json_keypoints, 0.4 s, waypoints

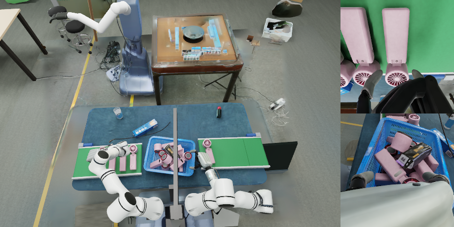R 281 -134 168, 21 78 -59, 97 -9 23, 87, tips -1 77 139, -12 150 155, -14 79 84, -31 80 76, -48 86 70. L 380 500 112, 41 0 -91, 3 100 1, 54, tips 17 84 132, 34 135 146, 27 79 92, 41 82 80, 57 89 63. Camera -125 12 1394, 54 -3 -84, -8 -100 -2
{"right": {"points": [255.6, -227.4, 238.5, 229.6, -128.9, 155.8, 332.8, -138.7, 180.3], "thumb": [-0.7, 76.7, 139.0], "index": [-11.5, 149.7, 154.8], "middle": [-14.2, 79.4, 83.9], "ring": [-30.9, 80.0, 76.0], "little": [-47.9, 85.6, 69.7]}, "left": {"points": [330.0, 500.5, 221.2, 380.7, 537.3, 112.3, 378.3, 463.0, 111.4], "thumb": [16.6, 83.6, 132.3], "index": [33.7, 134.6, 146.4], "middle": [27.4, 78.8, 92.4], "ring": [41.2, 81.7, 80.5], "little": [57.1, 89.1, 63.3]}}

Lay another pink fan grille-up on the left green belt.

{"right": {"points": [319.7, -204.9, 218.5, 273.1, -112.8, 135.3, 385.5, -122.9, 137.6], "thumb": [-0.7, 76.8, 138.9], "index": [-11.6, 148.9, 154.9]}, "left": {"points": [329.5, 499.5, 220.4, 380.1, 538.8, 111.3, 377.5, 458.3, 110.8], "thumb": [16.4, 84.4, 131.6], "index": [33.8, 133.7, 146.3]}}
